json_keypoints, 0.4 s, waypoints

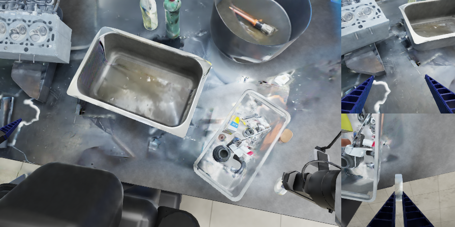R 172 -526 203, 0 4 -100, -26 -96 -4, 14. L 251 420 217, 77 -30 -57, -37 -93 -2, 103. Camera 182 -169 874, 24 6 -97, 17 -98 -2
{"right": {"points": [171.9, -531.2, 322.8, 176.2, -509.5, 203.6, 167.3, -542.4, 202.2]}, "left": {"points": [158.5, 455.9, 284.9, 227.6, 362.9, 215.8, 273.5, 477.4, 217.8]}}

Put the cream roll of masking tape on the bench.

{"right": {"points": [155.1, -561.6, 333.4, 159.6, -548.4, 213.4, 150.6, -575.1, 213.5]}}
